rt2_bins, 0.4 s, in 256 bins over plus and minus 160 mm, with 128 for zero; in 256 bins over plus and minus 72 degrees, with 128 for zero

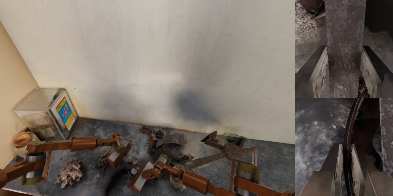R 430 85 41, 25 43 -87, 86 -50 0, 5. L 524 176 47, 2 1 -100, -87 50 -1, 24. Base. Camera 75 1 963, 77 1 -63, 2 -100 0

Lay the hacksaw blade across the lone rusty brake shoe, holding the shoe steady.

0 128 128 128 128 128 128 206 126 127 127 128 128 128 131 128 128 128
